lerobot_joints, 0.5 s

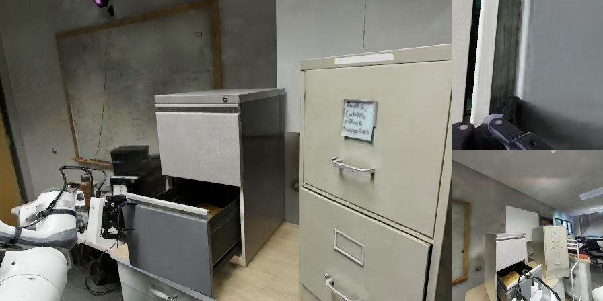R joints -41 -56 89 -147 -55 162 31, 465 279 271, 91 -30 -29, -31 -4 -95, 88. Camera -174 -560 735, 81 54 -23, 55 -83 -5
{"j1.pos": -40.8, "j2.pos": -55.8, "j3.pos": 88.5, "j4.pos": -146.9, "j5.pos": -54.9, "j6.pos": 162.2, "j7.pos": 31.2, "grip.pos": 100}

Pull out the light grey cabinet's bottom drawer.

{"j1.pos": -32.8, "j2.pos": -51.5, "j3.pos": 87.9, "j4.pos": -152.6, "j5.pos": -52.5, "j6.pos": 160.3, "j7.pos": 30.5, "grip.pos": 100}
